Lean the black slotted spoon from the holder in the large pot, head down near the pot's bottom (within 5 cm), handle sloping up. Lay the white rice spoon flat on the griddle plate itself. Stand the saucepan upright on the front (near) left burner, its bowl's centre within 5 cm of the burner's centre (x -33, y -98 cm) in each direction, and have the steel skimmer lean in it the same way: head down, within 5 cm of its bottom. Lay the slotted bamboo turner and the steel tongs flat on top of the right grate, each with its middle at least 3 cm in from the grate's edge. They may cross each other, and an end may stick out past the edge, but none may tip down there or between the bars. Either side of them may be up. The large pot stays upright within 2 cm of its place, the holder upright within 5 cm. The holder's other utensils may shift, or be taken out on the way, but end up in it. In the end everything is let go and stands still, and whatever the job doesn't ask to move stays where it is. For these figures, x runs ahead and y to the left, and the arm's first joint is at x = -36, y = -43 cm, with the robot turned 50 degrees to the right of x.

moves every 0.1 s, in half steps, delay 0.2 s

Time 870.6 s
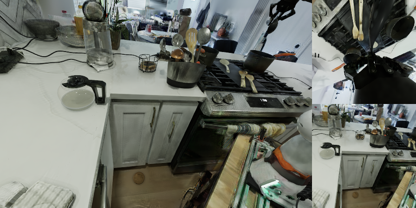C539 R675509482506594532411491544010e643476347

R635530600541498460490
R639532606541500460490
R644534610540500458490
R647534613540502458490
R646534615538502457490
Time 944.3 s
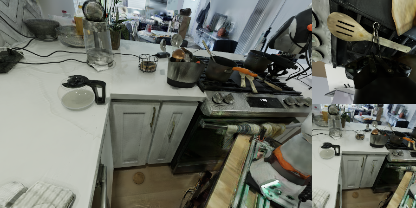C539 R725586470517598513454496589003e639494371

R516510508502500494497
R511508504
R507504503
R504502500
hold
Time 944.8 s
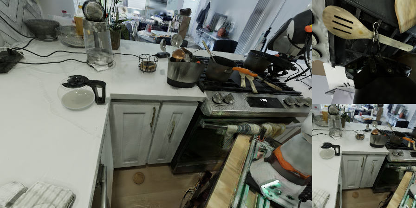C539 R727587471520597515454496589003e639495372

hold
hold
hold
hold
R498498499498500499523
R498498499498500499523
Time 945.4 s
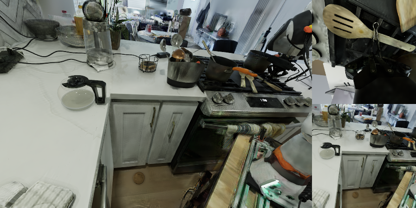C539 R728587471520597515454496589003e639495373

R498498499498500499520
R497498501500500500511
R496496500
R496496500
R496498499
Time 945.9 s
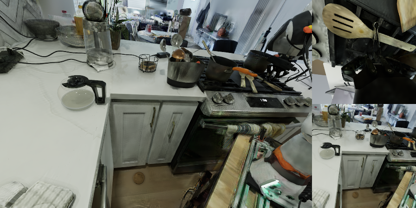C539 R728588471520597515454496589025e639495373

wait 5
R495482496
R492464493
R482430491
R475400488
R453372488
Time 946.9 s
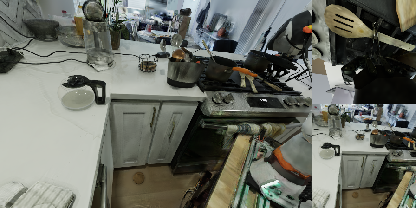C539 R728585471521597515454497589025e638494372

R438354489
R423348489
R416348489
R425366490
R433382489
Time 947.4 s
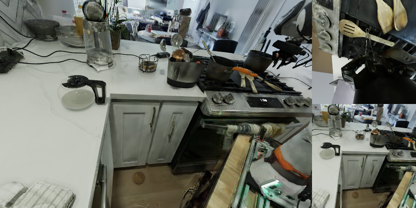C539 R719562471521597515453497588025e635487364

R452412490
R467434491
R484460492
R494478493
R498490493
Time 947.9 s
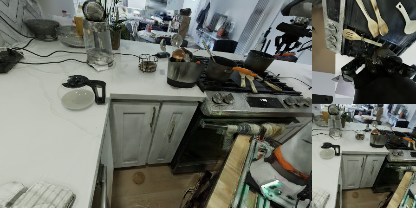C539 R708543471519597516453495588025e634481356

R500494494
R500494494
R500494494
R498494495
R497494497
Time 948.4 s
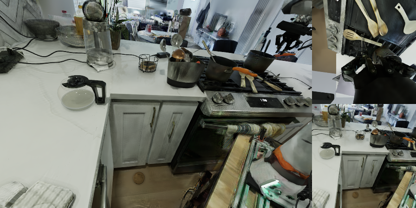C539 R708542470520597515453496588025e635481355

R496496499
hold
hold
R497504501
R500504500
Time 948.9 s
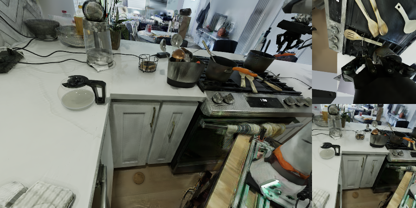C539 R708541470520597515454496589025e635480354

R502504501
R503504499
R503504499
R503502499
hold
hold
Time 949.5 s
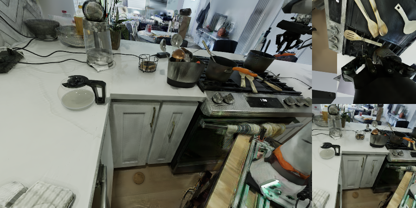C539 R707541469520597515454496589025e635480354

hold
hold
hold
hold
hold
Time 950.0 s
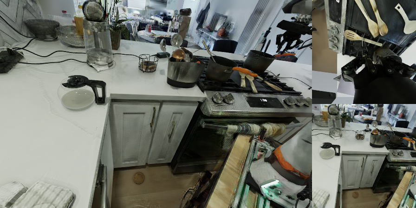C539 R708541469520597515454496589025e635480354

hold
hold
hold
hold
hold
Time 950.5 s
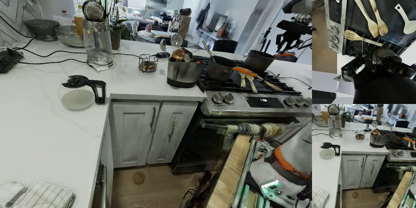C539 R708541469520597515454496589025e635480354

hold
hold
hold
hold
hold
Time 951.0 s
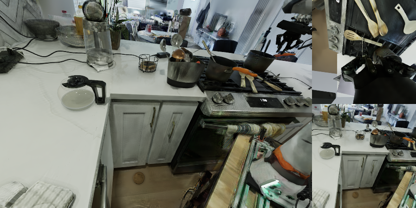C539 R708541469520597515454496589025e635480354

done
